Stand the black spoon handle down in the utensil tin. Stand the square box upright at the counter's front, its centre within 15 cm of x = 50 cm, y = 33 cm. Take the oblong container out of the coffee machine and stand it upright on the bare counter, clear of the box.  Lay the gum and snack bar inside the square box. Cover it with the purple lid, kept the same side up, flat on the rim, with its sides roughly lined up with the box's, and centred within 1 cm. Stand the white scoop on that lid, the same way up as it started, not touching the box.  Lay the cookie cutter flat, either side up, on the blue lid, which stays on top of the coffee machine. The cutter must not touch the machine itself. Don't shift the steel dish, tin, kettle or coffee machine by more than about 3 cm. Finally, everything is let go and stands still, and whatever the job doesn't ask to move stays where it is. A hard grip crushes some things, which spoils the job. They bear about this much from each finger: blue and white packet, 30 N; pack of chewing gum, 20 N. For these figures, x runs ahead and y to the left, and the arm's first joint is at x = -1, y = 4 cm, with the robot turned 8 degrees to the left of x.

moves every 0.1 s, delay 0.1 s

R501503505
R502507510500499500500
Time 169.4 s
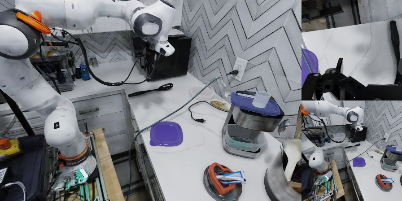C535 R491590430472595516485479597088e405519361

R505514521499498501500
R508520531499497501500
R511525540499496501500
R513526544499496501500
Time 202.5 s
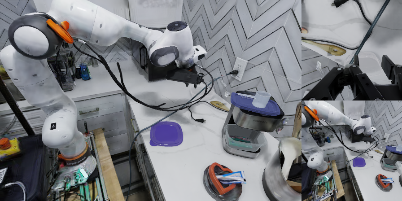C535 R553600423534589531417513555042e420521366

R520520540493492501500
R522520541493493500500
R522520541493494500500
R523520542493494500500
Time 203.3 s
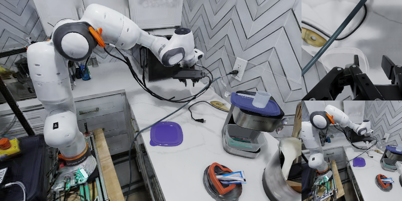C535 R558613447528592527408517536042e436527377

R523521544494496500500
R523521544494496500500
R523521544494497500500
R523520544494497499500
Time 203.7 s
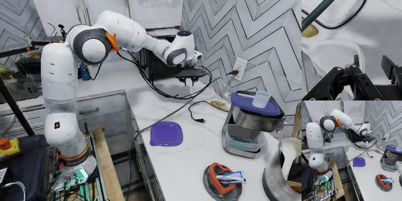C535 R560619460525594524405518527042e444532383

R523519541494497499500
R521515533495499499500
R520512528495500499500
R519509523496500499500
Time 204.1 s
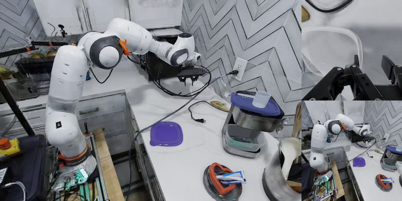C535 R563625471523595522404519520042e451539390

R517508520496501498500
R516507518497501498500
R514506516497502498500
R513505512497502499500
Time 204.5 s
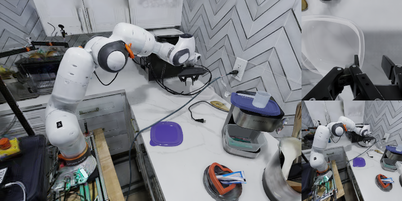C535 R565628476522595520403519516042e455544393

R512504511497502499500
R512503510497502498500
R512504511498502498500
R511504511498502498500
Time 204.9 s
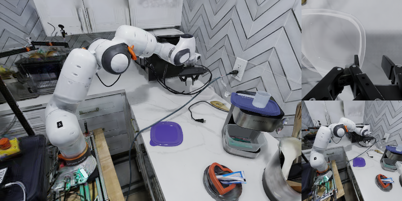C535 R566629479522596520403519515042e456547395

R510504508498503498500
R510502505498503498500
R509501503498503498500
R508500502498503499500
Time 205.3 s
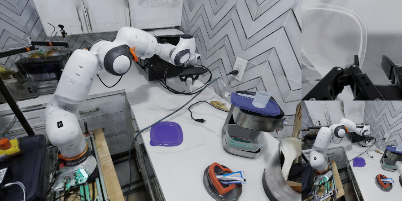C535 R566630481522596520403519514042e457548396

R508500502498503499500
R508500502498503498500
R507501502499503498500
R504502502
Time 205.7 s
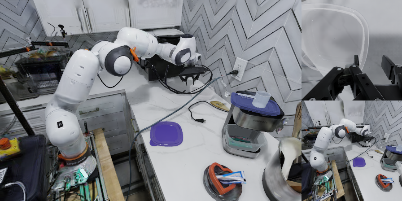C535 R567630481523596518403520514042e458549397

R502501501
hold
hold
hold
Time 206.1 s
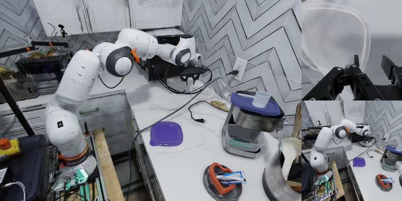C535 R568630481523596518403521516042e459550397

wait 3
R500504500
R501508501500501500500
R501519504
R503530506
R505534507500501500500
R506534507
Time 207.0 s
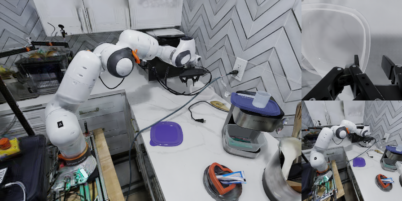C535 R568634482523596517403520517042e459552398

R507526506
R508518506
R508512506
R507510505
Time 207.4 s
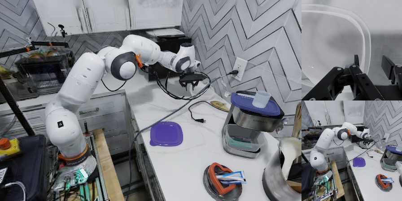C535 R569643483522596517403519517042e462555400

R506507505
R505505504
R504503503
R504501503
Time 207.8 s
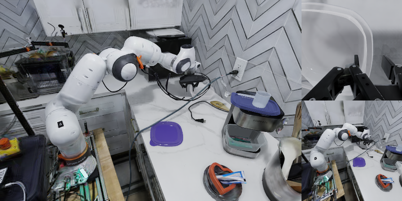C535 R570645483522596517403520517042e462557401

R504501503
R503501502
R502501502
hold
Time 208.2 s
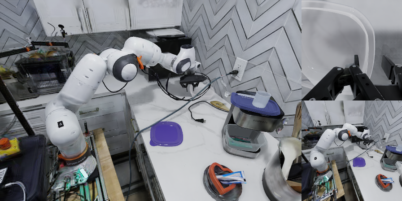C535 R570645484523596517404520517042e463558401

R500500500500500500460
R500500500500500500460
R500500499500500500462
R500500499500500500471
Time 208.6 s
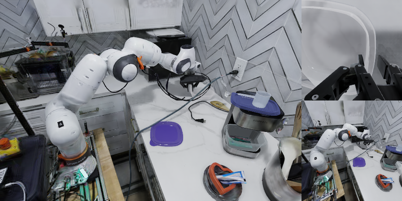C535 R571645484523596517404520517024e463558401

R500500499500500500481
R499500500500500500491
R498501499500500500492
R498502499500500500493
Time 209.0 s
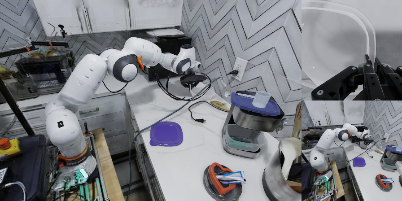C535 R571645484524596517404521517007e463558401

R498502499500500500493
R497502499
R497502499
R497502499
R497502499
R497497498
R497492498
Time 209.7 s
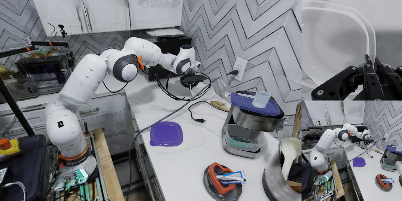C535 R571645485525595517404522517007e463558401

R497481498
R497471498
R497467498
R497466498
R497473498
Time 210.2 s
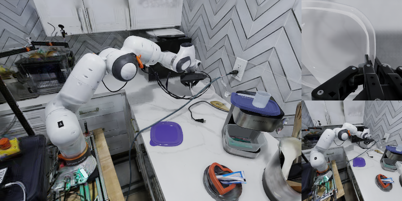C535 R571641484525595518404522518007e462557401

R498481499
R499487499
R499490499
R499491500
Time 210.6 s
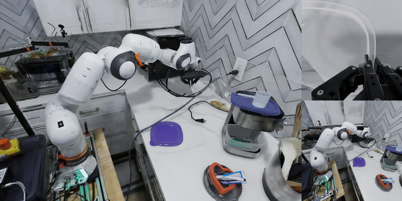C535 R571637484525595517404522518007e461555400

R499491500
R500491500
R500492500
R500495501
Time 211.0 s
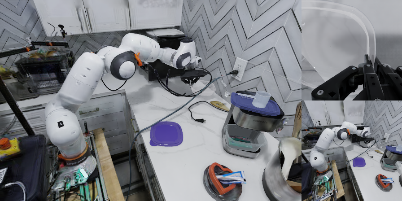C535 R571636484524596517404521518007e461555400

R500498501
hold
hold
hold
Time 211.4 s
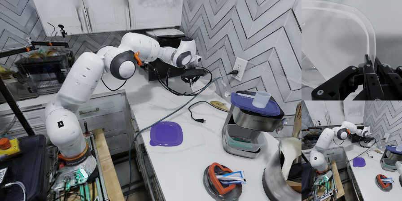C535 R571635484524596517404521518007e461555400

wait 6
R495502499500503501493
R490502498500505500493
R477501494500511500493
R466501490499516500493
R457498485499519498493
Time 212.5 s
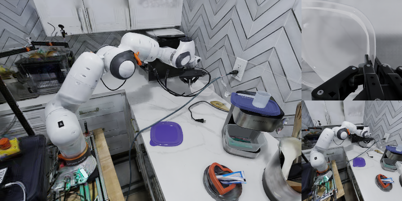C535 R568636485523596516405519524007e460554400

R452495480498521497493
R450494476498522497493
R449495473498523497493
R449496472498523497493
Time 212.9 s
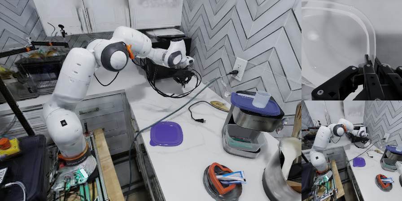C535 R556637484525596510411519542007e452546400

R450496472499522497493
R450497473499522496493
R450497473499522496493
R450497474499522496493
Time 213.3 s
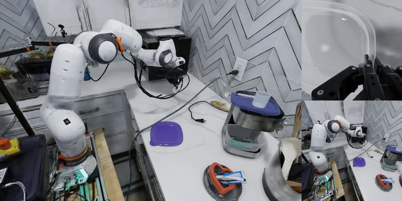C535 R542637480527596502423520561007e442538398

R451497475500522497493
R451497475500522497493
R451496474499522498493
R451496473498522498493
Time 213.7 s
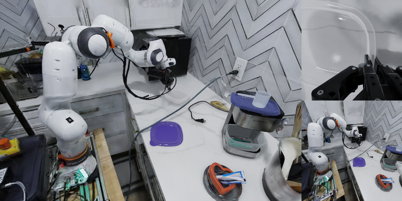C535 R528638476528596496439521577007e435533395

R451496473498522498493
R454497475499521498493
R460497476499518498493
R466498478499515498493
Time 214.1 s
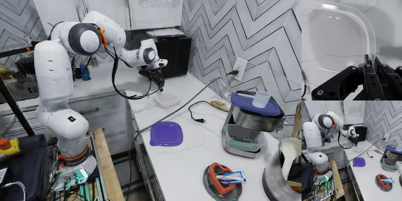C535 R514638473527596489458522588007e429529392

R477503481498511498493
R486507484499507498493
R492510486499504498493
R496509488499502498493
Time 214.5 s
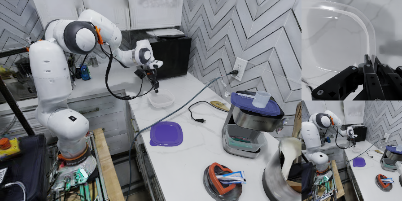C535 R507639470525596486468522592007e427527390

R498508491499501497493
R500508494500500497493
R501507495500500497493
R501508497
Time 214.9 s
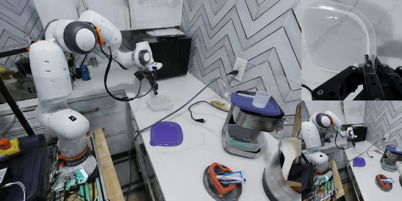C535 R506642468525596484470523592007e427527390

R502509497
R502508498500499497493
R502506498500499497493
R502504498500499497523
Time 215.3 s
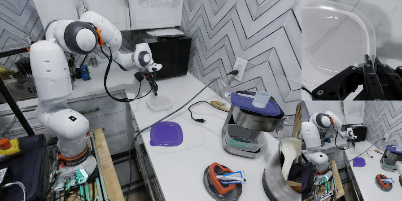C535 R506643468525596484470523592007e427528390

R502503498501499497523
R502502498501499498522
R501502497500499498512
R501501497
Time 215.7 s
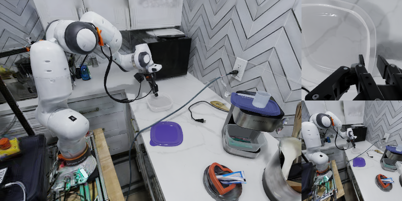C535 R506644468526595484470523592029e427528390

hold
hold
R499498499
R500498499
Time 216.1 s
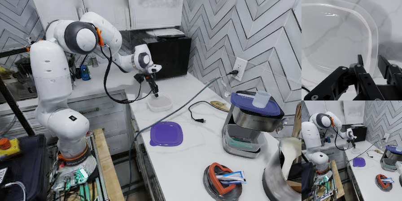C535 R507645467527595484469524592031e427528390

R499498499
R499498499
hold
hold
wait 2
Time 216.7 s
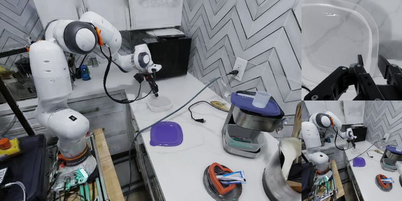C535 R507644467527595485469524592031e426527389

hold
R500494500
R500489501
R500473498500499502500
R500460494499498503500
R505460482497496508500
R509465472497493513500
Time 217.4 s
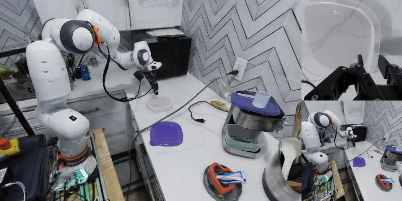C535 R507638466528595485469524592031e425526387

R515477463496491517500
R519487459496489519500
R519493459496489519500
R518495461496488520500
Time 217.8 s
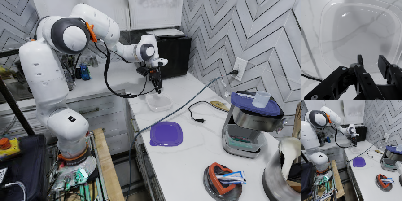C535 R511630454516597482460523589031e424524381

R517495464497488519500
R518494465497488519500
R520495467499488518500
R521496467500489517500
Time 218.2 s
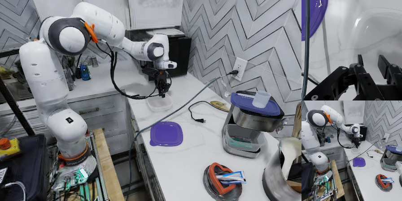C535 R515628439502598479448519583031e427524379

R522497468502489516500
R522497467504490515500
R522496468506490513500
R522496467508491512500
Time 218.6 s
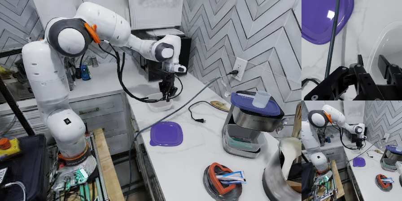C535 R520627426491597479439511578031e430525378

R522495467511491510500
R522495467512492509500
R522494468514492507500
R521493468516493506500
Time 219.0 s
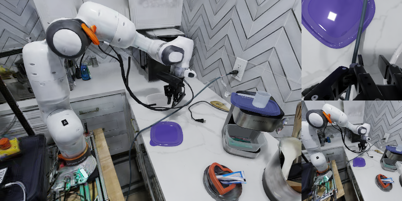C535 R526626414485598486433500574031e432525375

R517493477515494504507
R513493484513495503507
R512493488512496502506
R511493490513496501500
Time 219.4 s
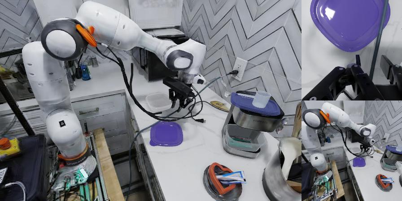C535 R531625404482598497431489571038e433525372

R516493482516495499500
R520492474518494498500
R525492467520494495500
R527492465521493493500
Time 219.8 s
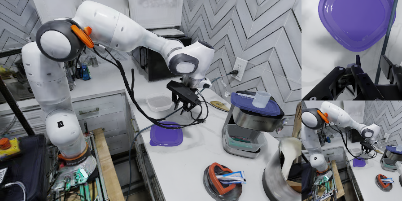C535 R534624397481598509429481567038e433524370

R529492466520493490500
R529493468520492488500
R531494470519491486500
R532494470518491484500
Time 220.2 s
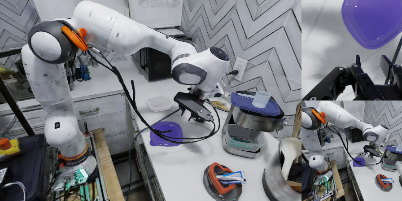C535 R541622384488596525424475560038e434524366

R534494470517491482500
R536495469517491480500
R538496469516491478500
R541497468515490477500
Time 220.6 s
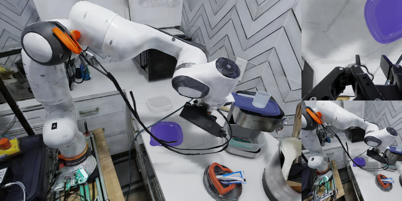C535 R549619374501591541416478550038e435524362

R542498467514490476500
R543498467514491475500
R545497467513491474500
R545496468512492476500
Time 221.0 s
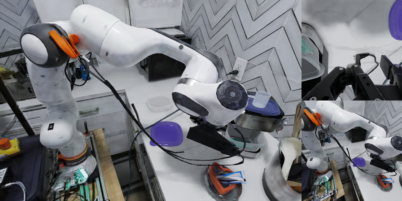C535 R557618364516582555409490541038e437525360

R539496476509493480500
R535496481508493483500
R532496485507493485500
R529495487506493487500
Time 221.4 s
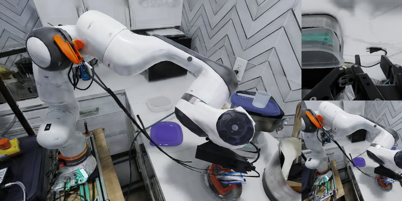C535 R564617356528573563407503537038e442528358

R527496488506493488500
R525496489505494489500
R522496492504495491500
R521497493504496492500
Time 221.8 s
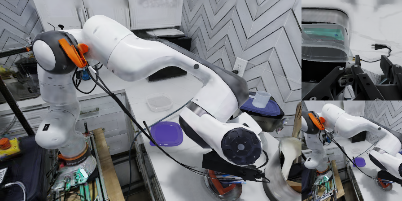C535 R568617352531567567406510534038e446530356

R520496495504496492500
R520496494504496491500
R520496493504496491500
R518497495504496492500
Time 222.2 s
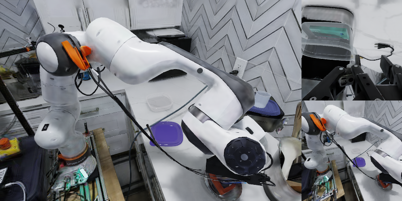C535 R570616351533565569406513533038e448531356

R516497497503496494500
R515498499502497495500
R514497501502497495500
R514497501502497495500
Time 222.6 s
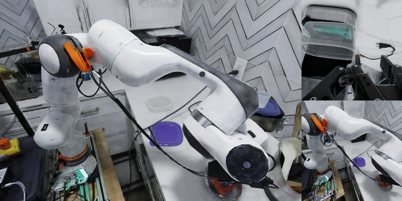C535 R571616349534563570406515532038e450532355

R513497501502497495500
R511499499502498497500
R508500499
R505501499
